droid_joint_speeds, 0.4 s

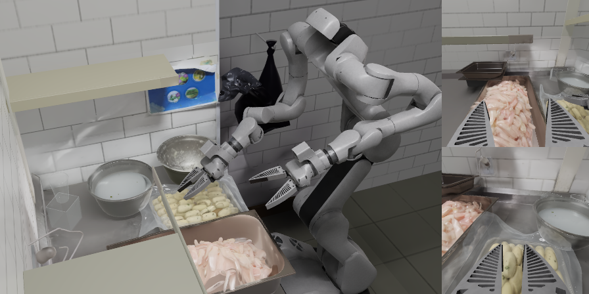R joints -61 -8 -32 -127 20 -52 -35, 529 3 143, 83 15 -54, 18 -98 1, 41. L joints 127 -4 -8 -164 -6 18 -6, 345 258 287, 94 0 -35, 1 -100 1, 119. Camera 897 1425 1345, -28 -78 -56, -94 34 0

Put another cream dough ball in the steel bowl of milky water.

[-0.02, 0.00, -0.04, 0.00, -0.02, 0.02, -0.01, 0.65, 0.00, 0.00, 0.00, 0.00, 0.00, 0.00, 0.00, 0.01]
